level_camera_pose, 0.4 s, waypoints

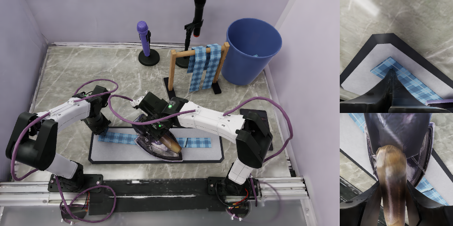R -5 871 397, -31 92 24, 63 1 77, 37. L -233 955 429, -11 98 13, 73 -1 69, 0. Camera 980, 5 87 49, 100 -6 0
R499718349469592524563501577037 L442739357489598513573499569000

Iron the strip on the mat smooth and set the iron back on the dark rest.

R520724346481597518558496582000 L441741356488599511572501569000
